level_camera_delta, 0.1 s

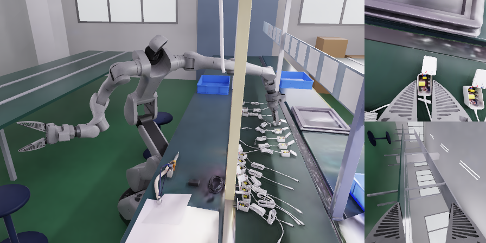R -753 556 1136, -78 -18 -60, 6 -98 21, 119. L 700 788 1865, 28 96 1, 3 0 -100, 35. Base. Head 32 44. Camera 822, 0 39 92, 100 0 0

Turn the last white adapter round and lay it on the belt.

R500500500 L500502500500500500494 B500500500
